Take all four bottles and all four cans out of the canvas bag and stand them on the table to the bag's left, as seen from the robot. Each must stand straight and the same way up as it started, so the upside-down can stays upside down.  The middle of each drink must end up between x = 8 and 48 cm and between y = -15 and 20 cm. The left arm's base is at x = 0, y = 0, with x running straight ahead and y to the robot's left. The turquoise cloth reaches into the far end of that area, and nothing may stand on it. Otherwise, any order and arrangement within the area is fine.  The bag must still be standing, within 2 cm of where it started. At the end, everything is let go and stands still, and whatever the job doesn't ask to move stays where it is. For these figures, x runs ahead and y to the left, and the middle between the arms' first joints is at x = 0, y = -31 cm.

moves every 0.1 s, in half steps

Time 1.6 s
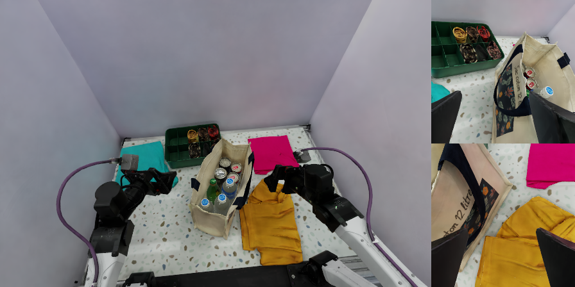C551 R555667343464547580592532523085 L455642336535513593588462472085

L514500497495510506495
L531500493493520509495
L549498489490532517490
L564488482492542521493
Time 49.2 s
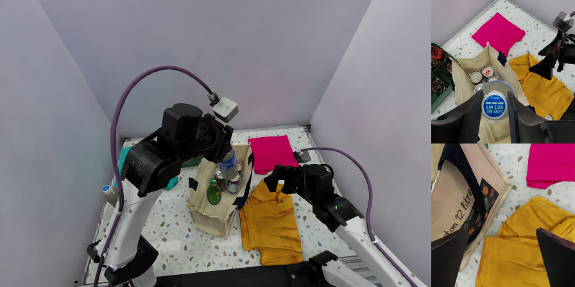C551 R555667343464548580592532523085 L508607337563542566572499431029

L440372472535492473490
L424382481533484475490
L411396487530476479490
L402406491526472480490
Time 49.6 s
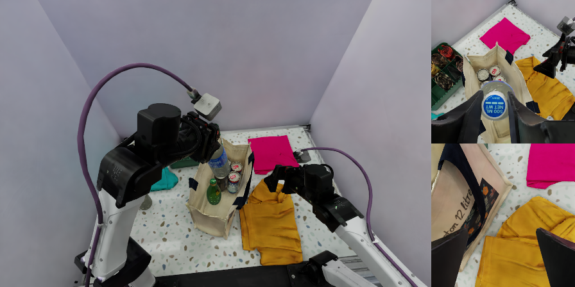C551 R555667343464548580592532523085 L499601335560538570576499435029

L400418496524468484490
L403428505521466486490
L403434509521466488490
L403432507521466488490
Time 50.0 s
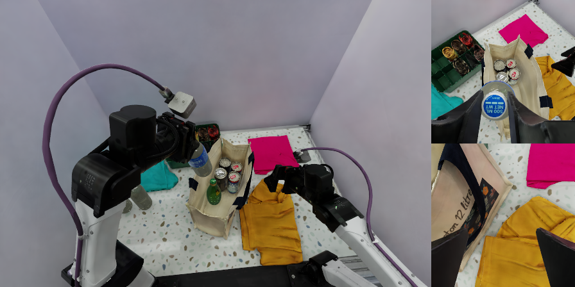C551 R555667343464548580592532523085 L483600335547540579586500450029

L399430502523466488490
L401428501525466488490
L404428499527468489490
L406430499527468491490
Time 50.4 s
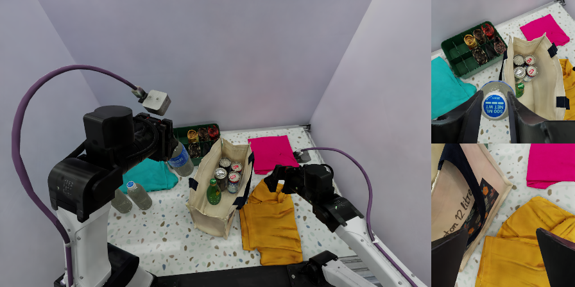C551 R555667343464548580592532523085 L468599335532541585594500465029

L415448510521470494490
L423466523514472497490
L440486538506478499490
L453500550502482500490
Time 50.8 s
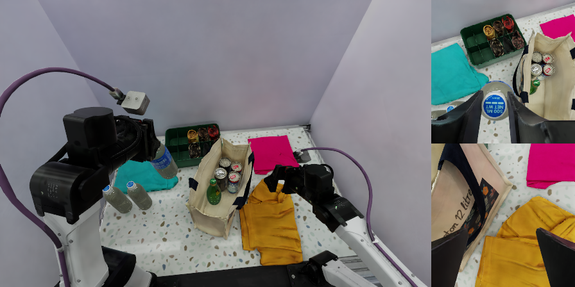C551 R555667343464548580592532523085 L456602336519546587598500479029

L466516559500486500490
L474530560498488500490
L475538552504490498490
L474524544516490498490
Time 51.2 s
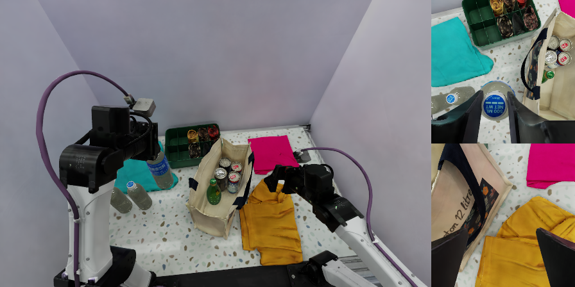C551 R555667343464548580592532523085 L451619342512563577599500485029

L471504533532490497490
L471484529543490496490
L470482535549490495490
L468490543547490496490
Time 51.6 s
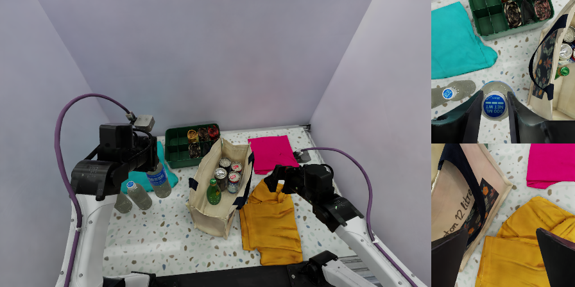C551 R555667343464548580592532523085 L447632340508564577599499490029

L467502547542490498490
L469504549540490498490
L469502549540490498490
L467500547540492500490
